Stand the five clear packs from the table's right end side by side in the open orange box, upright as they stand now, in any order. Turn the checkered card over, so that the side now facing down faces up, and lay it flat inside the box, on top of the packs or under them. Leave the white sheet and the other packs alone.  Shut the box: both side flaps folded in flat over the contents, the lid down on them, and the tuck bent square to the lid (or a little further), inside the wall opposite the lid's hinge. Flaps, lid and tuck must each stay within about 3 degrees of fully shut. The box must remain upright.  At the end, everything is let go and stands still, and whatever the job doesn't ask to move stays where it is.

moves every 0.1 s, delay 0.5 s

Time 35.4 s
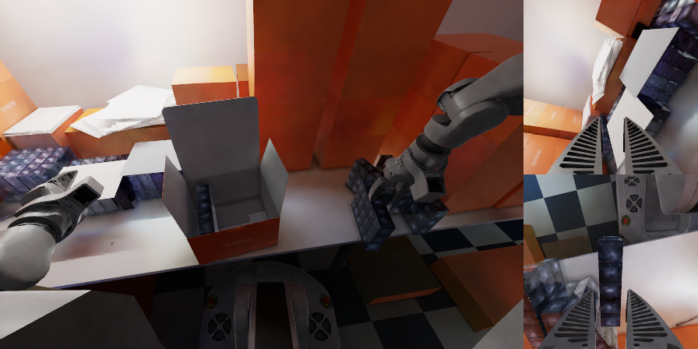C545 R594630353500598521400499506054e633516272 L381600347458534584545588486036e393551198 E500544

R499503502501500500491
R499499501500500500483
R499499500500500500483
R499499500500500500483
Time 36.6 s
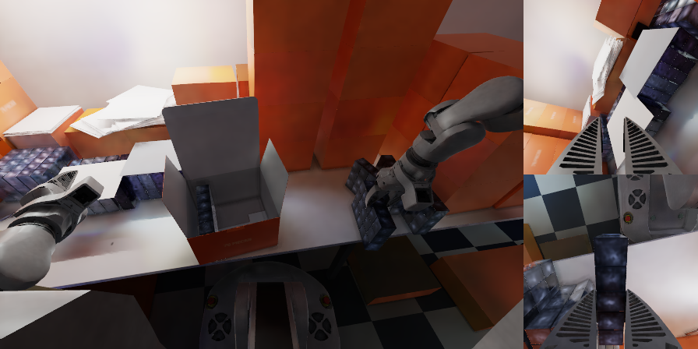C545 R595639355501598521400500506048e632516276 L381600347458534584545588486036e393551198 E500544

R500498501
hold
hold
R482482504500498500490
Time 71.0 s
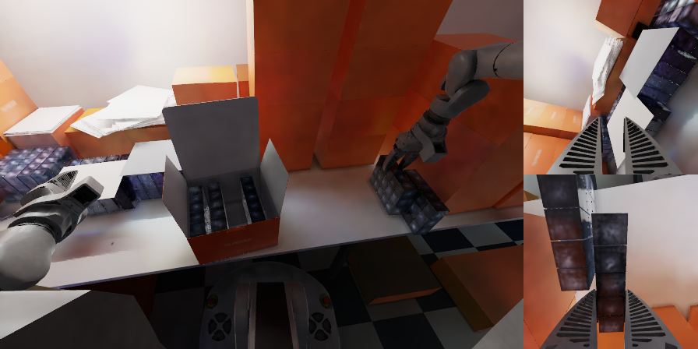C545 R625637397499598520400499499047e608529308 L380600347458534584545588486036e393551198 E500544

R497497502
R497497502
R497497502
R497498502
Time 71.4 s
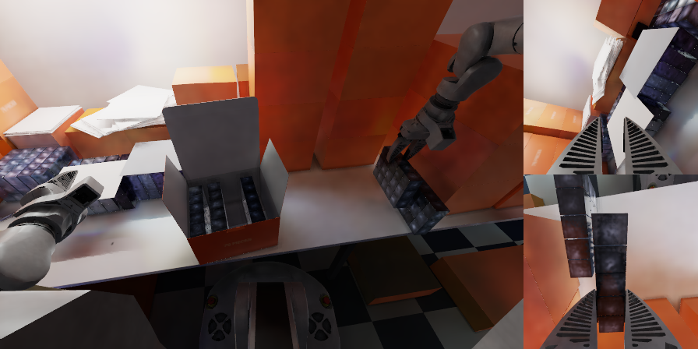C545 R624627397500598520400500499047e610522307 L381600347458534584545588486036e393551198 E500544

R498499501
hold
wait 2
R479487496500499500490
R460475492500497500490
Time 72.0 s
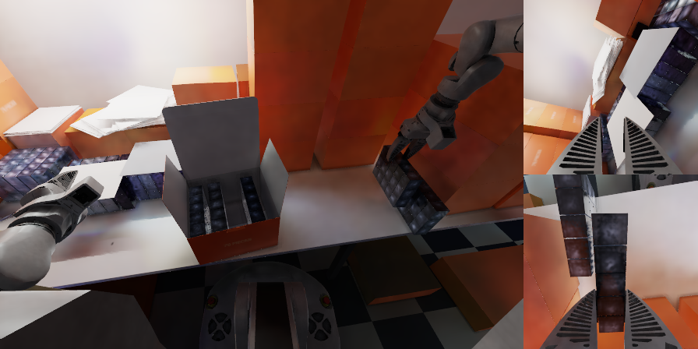C545 R624626397499598520400499499047e610521307 L381600347458534584545588486036e393551198 E500544

R454467490500496501490
R457467490501497500490
R456467490501496500490
R455466490501496500490
R455466491501496500490
R456467492501497500490
R457469492500497500490
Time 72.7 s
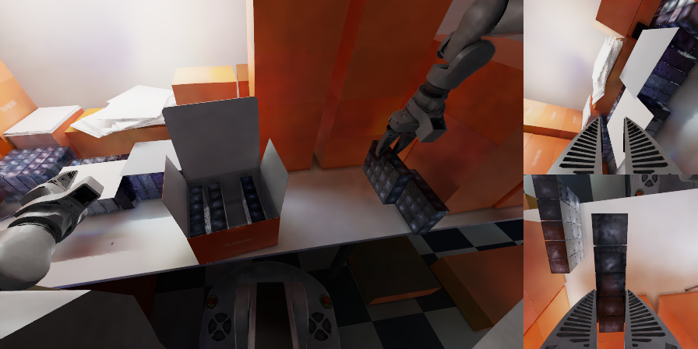C545 R607617394497598520400498496047e613514304 L381600347458534584545588486036e393551198 E500544

R457468493501496499490
R456468492501496499490
R456469492501497499490
R457469493501497499490
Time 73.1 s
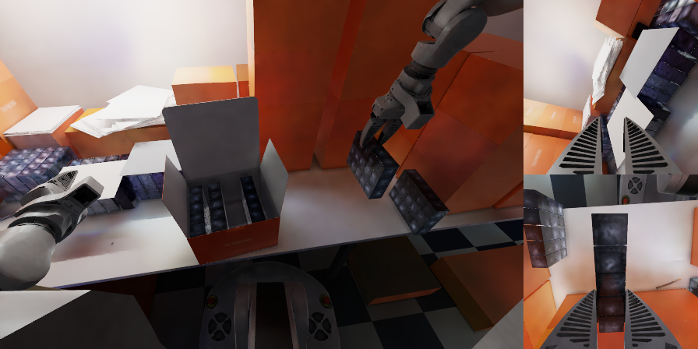C545 R587603389495598520401497490047e615506302 L381600347458534584545588486036e393551198 E500544

R456469493501497499490
R456469492501497499490
R457470492501496499490
R457470492501496499490
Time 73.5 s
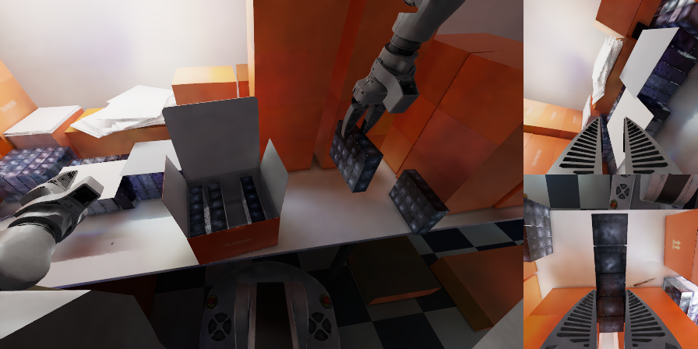C545 R568590385493598520401495486047e611497302 L381600347458534584545588486036e393551198 E500544

R456469493501497499490
R461473495
R468479496501498499490e481492505
R471482497e483496505
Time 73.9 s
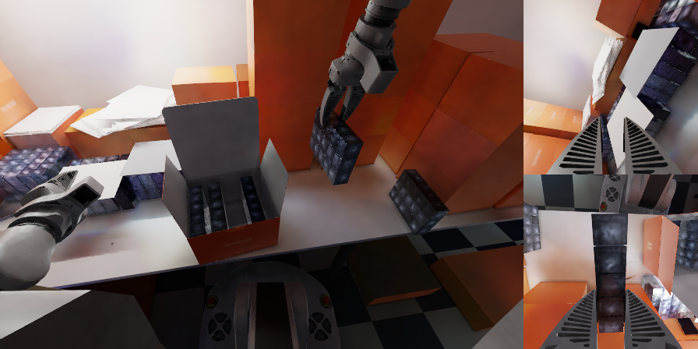C545 R548577380491598520402495481047e603487304 L381600347458534584545588486036e393551198 E500544

R471490494500499500490
R469494493
R469494494
R468496494
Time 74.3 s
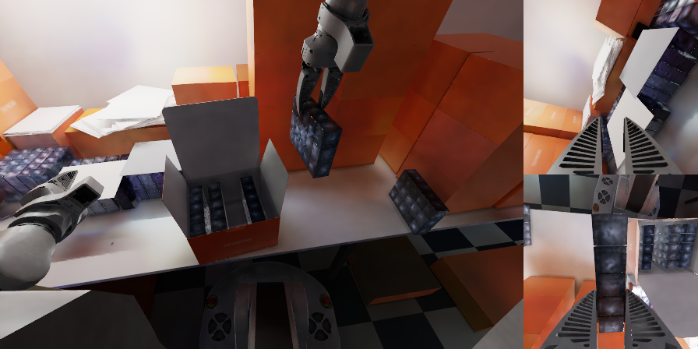C545 R531566376490598520403495477047e594479305 L381600347458534584545588486036e393551198 E500544

R467498494
R468500493
R468500493
R467500493
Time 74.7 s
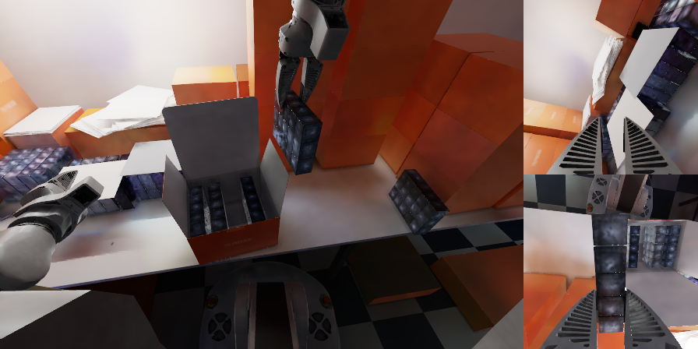C545 R518561373489598519403494475047e586477307 L381600347458534584545588486036e393551198 E500544

R468500493
R468504493
R467507493
R469508493
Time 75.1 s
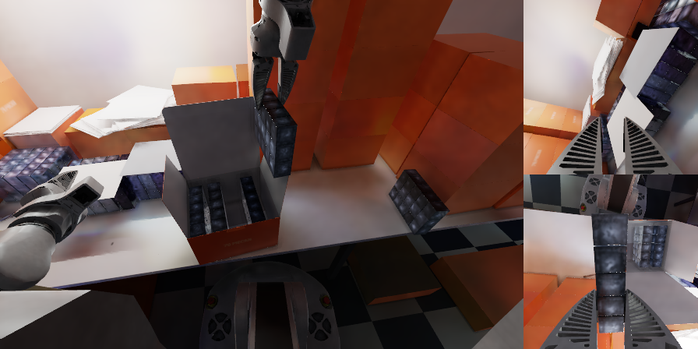C545 R504560370489598519403494475047e578474308 L381600347458534584545588486036e393551198 E500544

R474517494
R476525495
R479527494
R488532497
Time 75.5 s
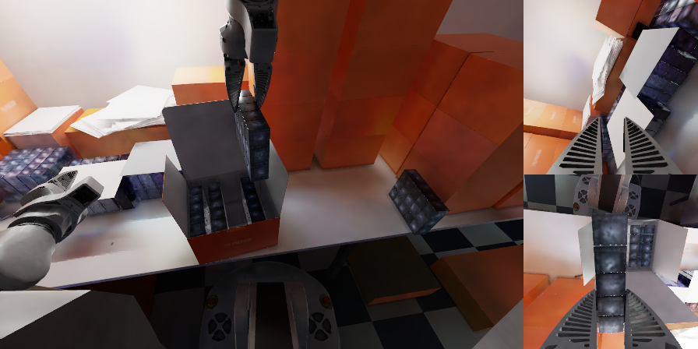C545 R490560366489597520403494475047e568474309 L381600347458534584545588486036e393551198 E500544

R494537500
R499538501
R502539501
R504540502
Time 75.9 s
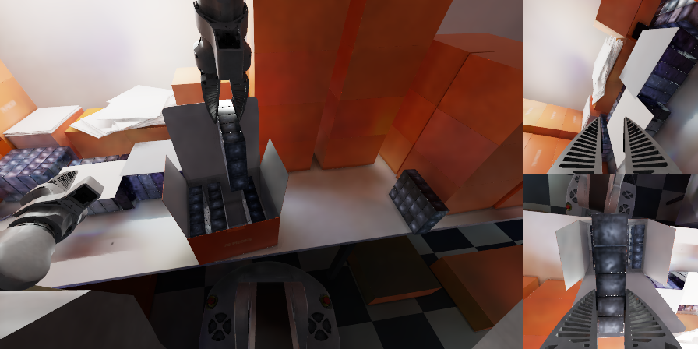C545 R479567363489597520403494475047e561476310 L381600347458534584545588486036e393551198 E500544

R504539502
R504534502
R504530502e502517508
R504529502e503518509
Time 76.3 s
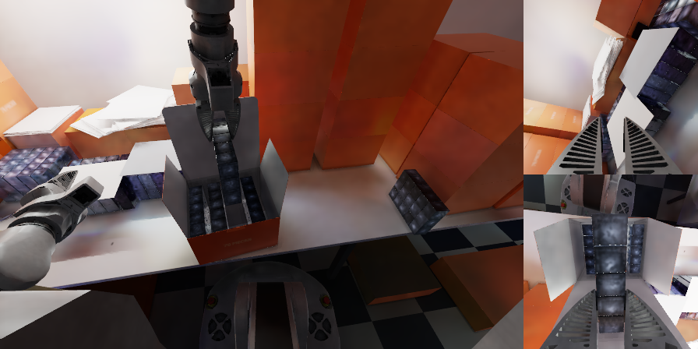C545 R475579362489597520403494475047e558480312 L381600347458534584545588486036e393551198 E500544

R503528500
R502529501
R503532502
R504536501
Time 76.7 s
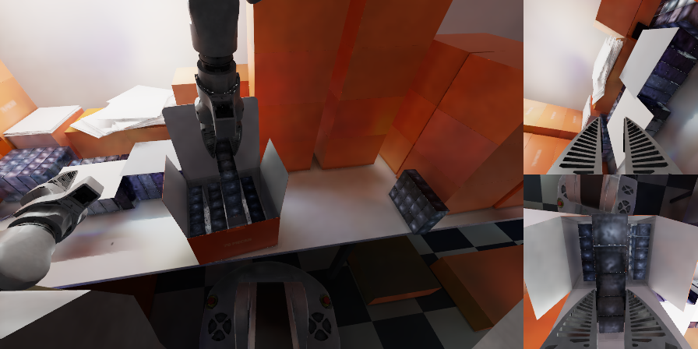C545 R475593362489597520403494475047e557484315 L381600347458534584545588486036e393551198 E500544

R504540501
R503537501e500525508
R503537501e500527508
R502539500
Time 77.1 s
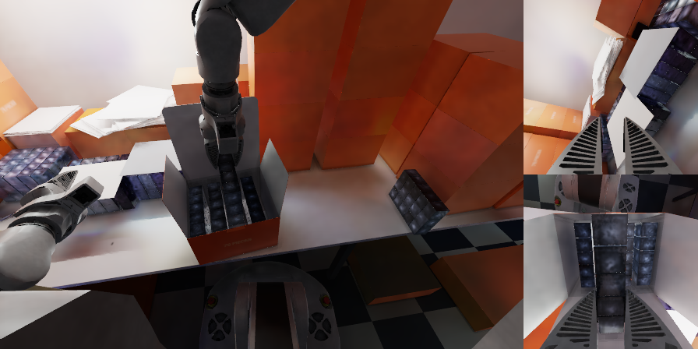C545 R475603362489597520403494475047e557490317 L381600347458534584545588486036e393551198 E500544

R502536501
R511529503
R518524506
R523514507
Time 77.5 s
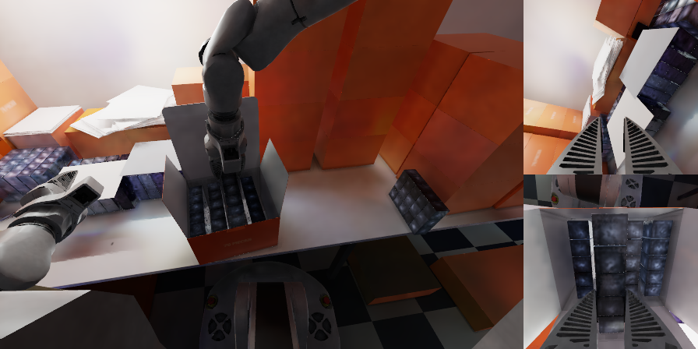C545 R476617362489597520403495475047e556498320 L381600347458534584545588486036e393551198 E500544

R525506508e520503502
R526502510e522501501
R526502508
R502502500
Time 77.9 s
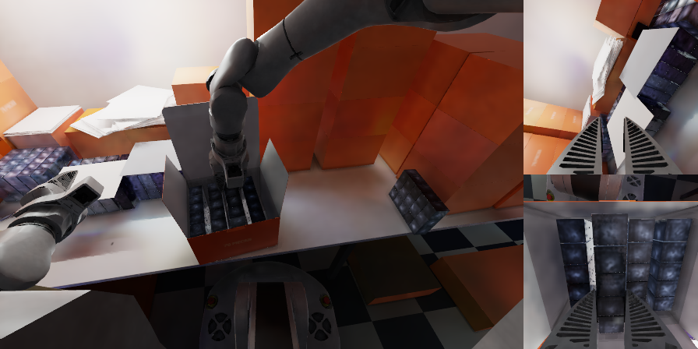C545 R477628363489597520403494475047e556505321 L381600347458534584545588486036e393551198 E500544

R481502496
R472502492
R471503491
R468503491
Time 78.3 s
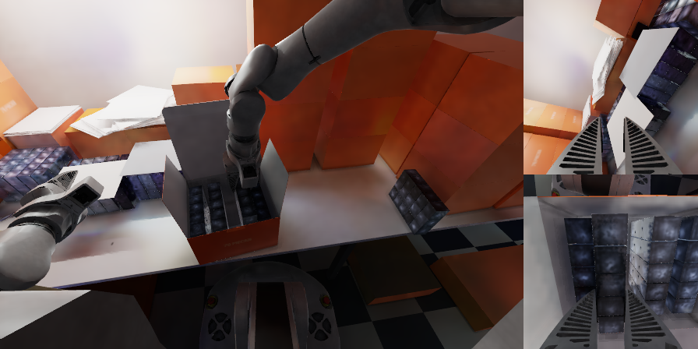C545 R485630365489597520403494475047e562506322 L381600347458534584545588486036e393551198 E500544

R478503494
R484503495e491515500
R483502495e491518500
R495504499
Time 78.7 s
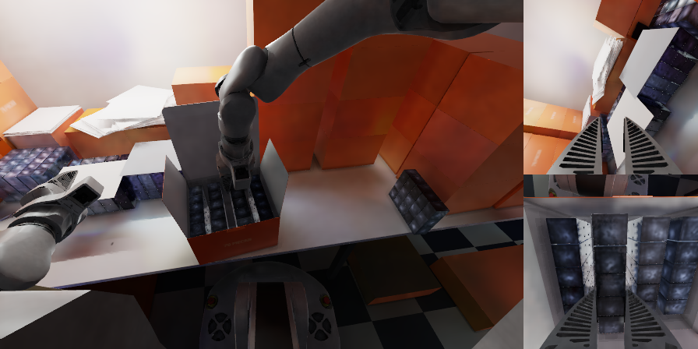C545 R479630363489597520403495475047e558508322 L381600347458534584545588486036e393551198 E500544

R509504503
R516502505
R519501508
R512504508
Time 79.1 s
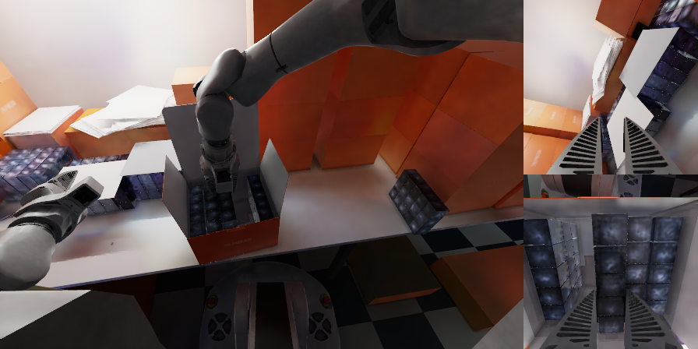C545 R469630361490597520403495475047e552511322 L381600347458534584545588486036e393551198 E500544

R506507506
R503510503
R503512503
R504512503e502512501
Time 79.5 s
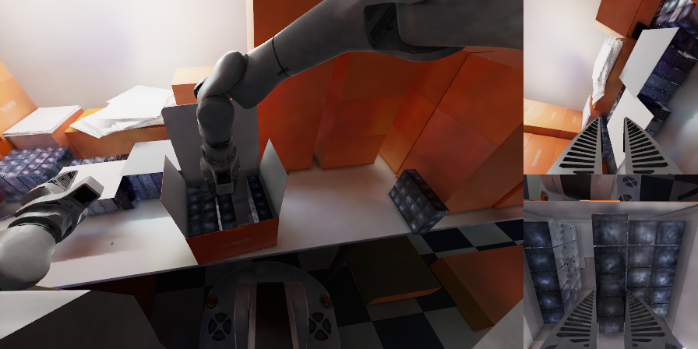C545 R471631360489598519403494475046e553513322 L381600347458534584545588486036e393551198 E500544

R504508503e503510501
R503506502
R502506503
R502507503
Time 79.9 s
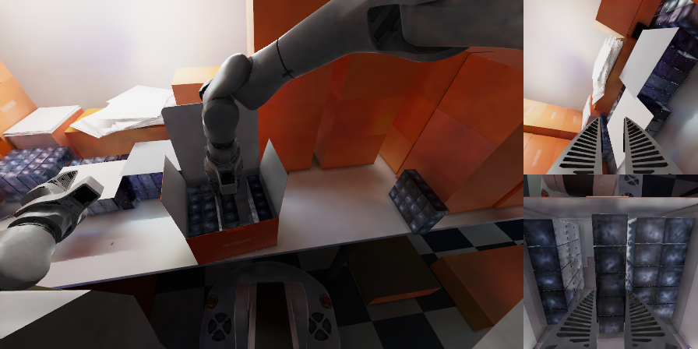C545 R472633361489598519403494475046e554514322 L381600347458534584545588486036e393551198 E500544

R502508503
R502508503
R503506503
R503504503
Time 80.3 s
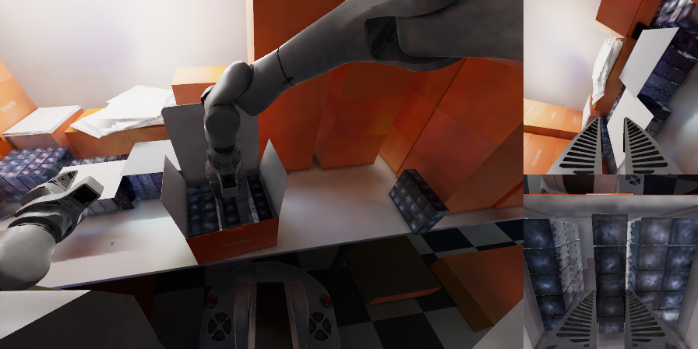C545 R473635361489598519403494475046e554516322 L381600347458534584545588486036e393551198 E500544

R504503503
R504503503
R504503503
R502502501
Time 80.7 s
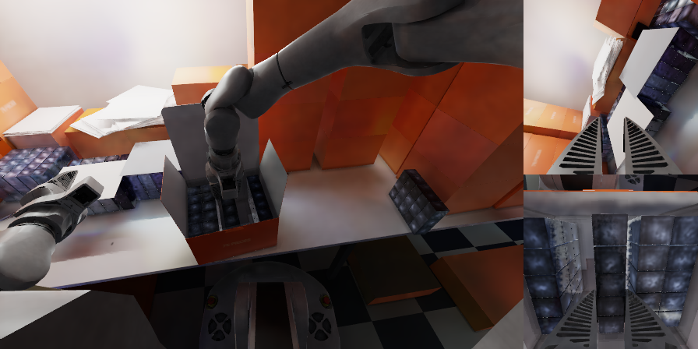C545 R472637361489598519403494475046e554518322 L381600347458534584545588486036e393551198 E500544

R502502501
hold
hold
hold
hold
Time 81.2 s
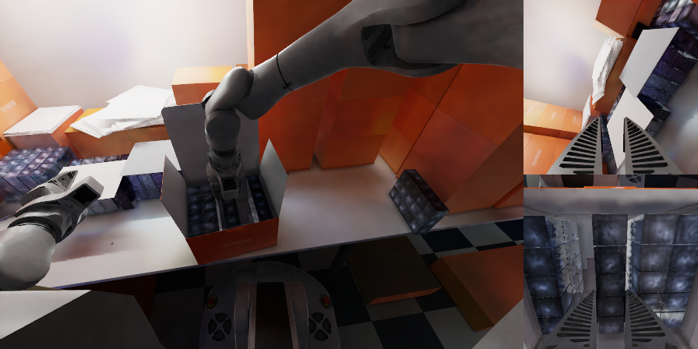C545 R473637362489597520403495475046e554518322 L381600347458534584545588486036e393551198 E500544

R500500500500499500514
R500500500500499500505
hold
hold
hold
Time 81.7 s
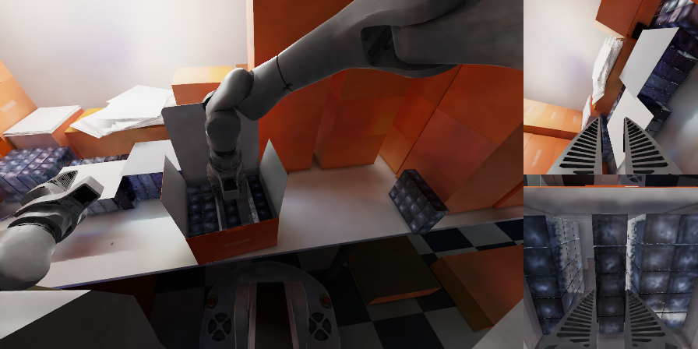C545 R473638362490597520403495475046e554518322 L381600347458534584545588486036e393551198 E500544

hold
hold
R500480500
R500461500
